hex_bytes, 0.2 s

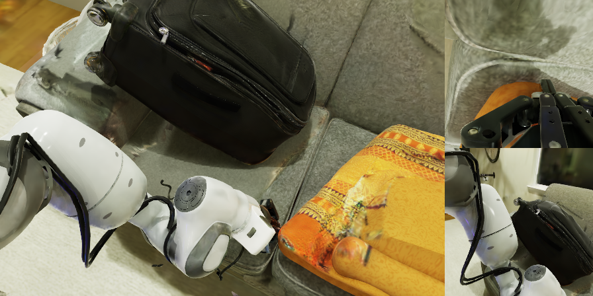R 145 800 249, 59 80 6, 8 -14 99, 0. Camera 840, 0 85 52, 100 0 0

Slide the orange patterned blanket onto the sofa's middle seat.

800800800800800800FFF
